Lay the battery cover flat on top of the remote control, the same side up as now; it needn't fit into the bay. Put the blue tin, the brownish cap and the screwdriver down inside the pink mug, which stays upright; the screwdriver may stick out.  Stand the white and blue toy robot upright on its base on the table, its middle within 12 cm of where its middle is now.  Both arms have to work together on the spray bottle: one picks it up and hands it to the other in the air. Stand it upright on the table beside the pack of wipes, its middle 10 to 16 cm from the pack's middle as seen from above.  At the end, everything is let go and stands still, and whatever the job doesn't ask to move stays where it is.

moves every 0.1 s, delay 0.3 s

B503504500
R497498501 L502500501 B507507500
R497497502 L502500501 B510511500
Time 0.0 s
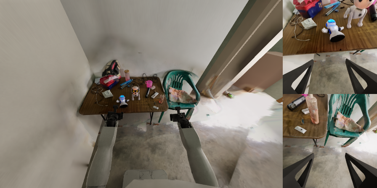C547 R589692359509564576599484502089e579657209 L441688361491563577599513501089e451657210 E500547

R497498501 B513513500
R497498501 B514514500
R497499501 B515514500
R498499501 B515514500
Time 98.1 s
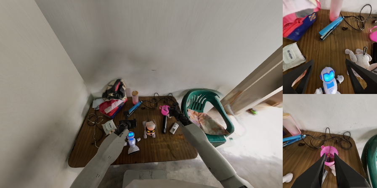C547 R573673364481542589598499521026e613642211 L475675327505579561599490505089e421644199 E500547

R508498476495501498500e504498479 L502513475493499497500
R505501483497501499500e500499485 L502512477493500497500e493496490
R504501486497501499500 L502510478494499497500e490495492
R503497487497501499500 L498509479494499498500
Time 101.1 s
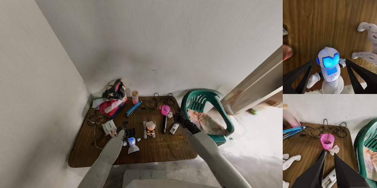C547 R578671347486553584599499517026e617640198 L475697311516595527597479514089e427646195 E500547

L489506508
L496506505499500501500
L502508501e482493516
L505508501e477490519
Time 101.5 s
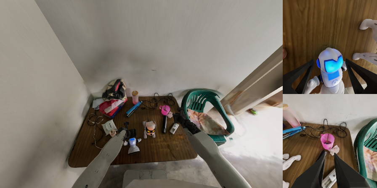C547 R578671347486553584599499517026e617640198 L475702311516595526597480515089e419644200 E500547

L497507503499501500500
L488503509
L496501504e487494511
L502502499e488494508
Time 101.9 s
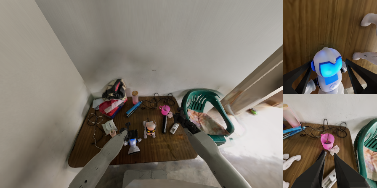C547 R578671347486553584599499517026e617640198 L478705310517596523597479514089e414642205 E500547

L498501500
L494499505
L498499502
hold
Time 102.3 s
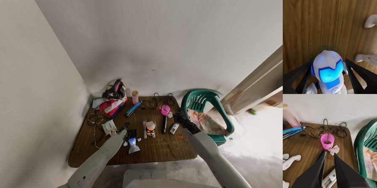C547 R578671347486553584599499517026e617640198 L478706311518596522597479514089e411640207 E500547

hold
hold
hold
hold
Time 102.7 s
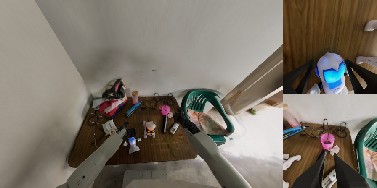C547 R578671347486553584599499517026e617640198 L477706312517596523597479515089e411640208 E500547

hold
L500500500500500500471
L500501500500500500471
L499500500500500500482
L500500500500500500486
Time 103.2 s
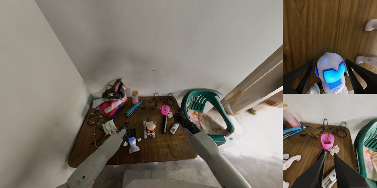C547 R578671347486553584599499517026e617640198 L477706312517596523597479515076e411640208 E500547

L500500500500500500486
L500501500500500500486
L500493500505501501490
L501485499509501501490
L500475497514501502490
L502471493517501501490e476486482
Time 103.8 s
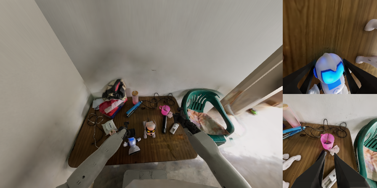C547 R578671347486553584599499517026e617640198 L477705312516595525597480514075e409639207 E500547

L502469493519502502490e477485480
L501472492519503502490
L499477493519502503490
L503479492519503503490
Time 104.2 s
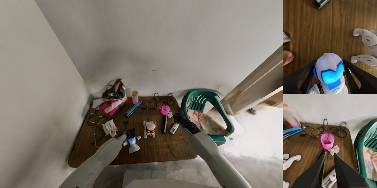C547 R578671347486553584599499517026e617640198 L477694312515587546598480507075e403636202 E500547

L503484492519503504490e495493477
L502487493519503504490e498495476
L503491491518503503490
L505491491518504503490
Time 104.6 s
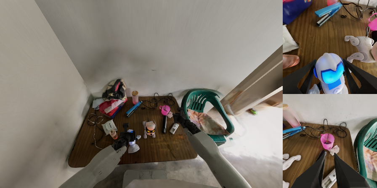C547 R578671347486553584599499517026e617640198 L477685310512571569599485498075e398631195 E500547

L503491492518504504490
L499489496519503505490e500497485
L501489495519503504490e503499485
L503491493518502504490
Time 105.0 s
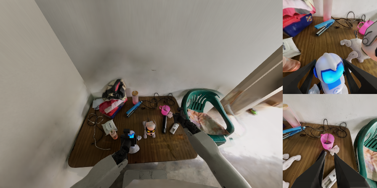C547 R578671347486553584599499517026e617640198 L479681307513552584599491490075e396629188 E500547

L505493491518503504490
L504490494519503504490
L502489495519503504490
L502490495519503504490e509504489
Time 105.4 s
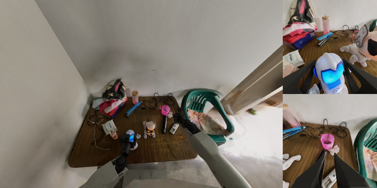C547 R578671347486553584599499517026e617640198 L480677305515528595599502484075e396628184 E500547

L502489495519503503490e513506487
L503490494518503503490
L504499493511502502490
L502505497506501501490e513506491
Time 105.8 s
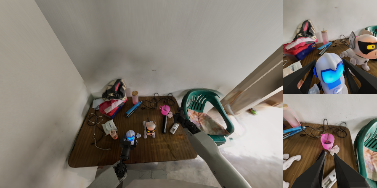C547 R578671347486553584599499517026e617640198 L480671305518502598597513482075e397628182 E500547

L501506499504500500490e515507490
L501505499504500500490
L503504498
hold
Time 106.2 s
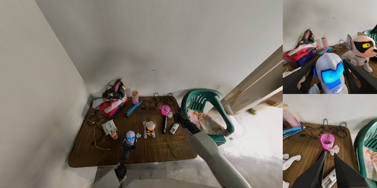C547 R578671347486553584599499517026e617640198 L480672303521491597597518481074e401630179 E500547

L501497500
L501497500
L501497500
L501497501
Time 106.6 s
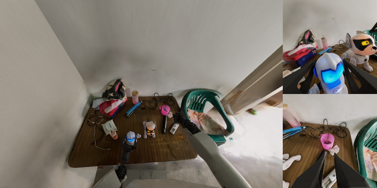C547 R578671347486553584599499517026e617640198 L481674302522490597596518480074e403631178 E500547

hold
hold
hold
hold
L500503500499500499490
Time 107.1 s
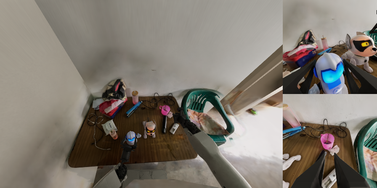C547 R578671347486553584599499517026e617640198 L481674302522490597596518481074e404631178 E500547

L501506499
L501507500
L501507500e510504493
L501505500e510504492
L500504499
L502507497
L501507498
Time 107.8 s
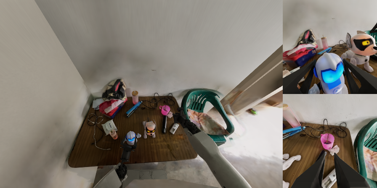C547 R578671347486553584599499517026e617640198 L481675303521489597597518481074e405632177 E500547

L501507499
L501507499
L500509499e508503495
L500510499e508503495
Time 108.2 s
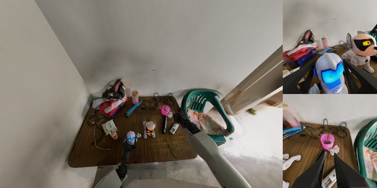C547 R578671347486553584599499517026e617640198 L481675303521489597597517481074e407633176 E500547

L501511498
L500500500500500500490
L500500500
hold
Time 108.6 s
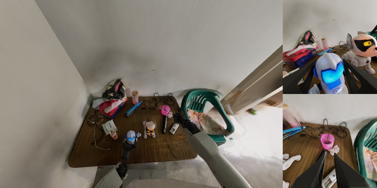C547 R578671347486553584599499517026e617640198 L481675304521487597597517482074e409634175 E500547

L501504499
L500504499499500500516
L500504499499500500516
L500503500499500500513
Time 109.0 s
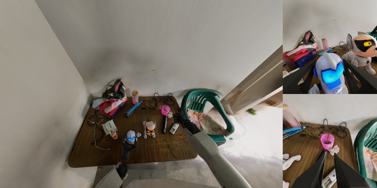C547 R578671347486553584599499517026e617640198 L481675304521487597597517482074e409634175 E500547

L500502500
hold
hold
hold
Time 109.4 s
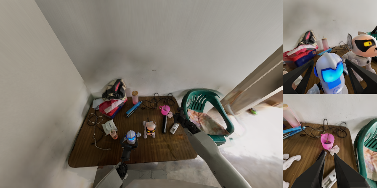C547 R578671347486553584599499517026e617640198 L481675304521487597597516482088e409633175 E500547

L498501489
L495500479
L494498469498500499500
L493497468496500498500
L493495472495501498500
L495497482497500499500e495488482
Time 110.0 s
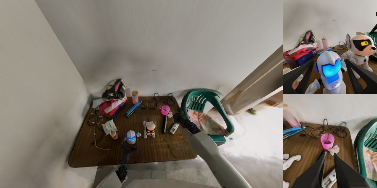C547 R578671347486553584599499517026e617640198 L480675297521488597597516481088e407631172 E500547

L495490486493500496500e492486483
L497484487488500493500
L501481486489501493500
L498487489492502496500
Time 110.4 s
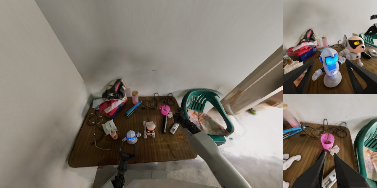C547 R578671347486553584599499517026e617640198 L477673290519494598598511481088e402625166 E500547

L497495495495501498500
L498498498
hold
hold
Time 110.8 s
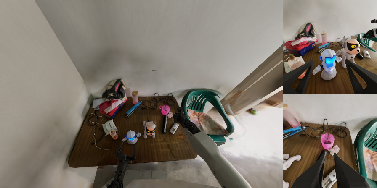C547 R578671347486553584599499517026e617640198 L478668286521504598598500479088e398620163 E500547

hold
hold
hold
hold
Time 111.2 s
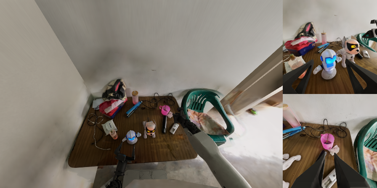C547 R578671347486553584599499517026e617640198 L478667286522505598598500478088e397619163 E500547

hold
hold
hold
hold
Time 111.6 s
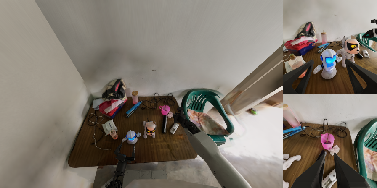C547 R578671347486553584599499517026e617640198 L478667286521505598598500479088e397619163 E500547

hold
hold
hold
hold
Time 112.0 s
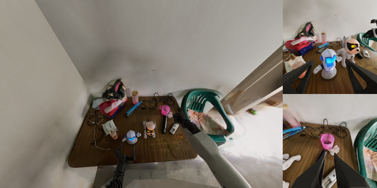C547 R578671347486553584599499517026e617640198 L478667286521505598598500479088e397619163 E500547

done
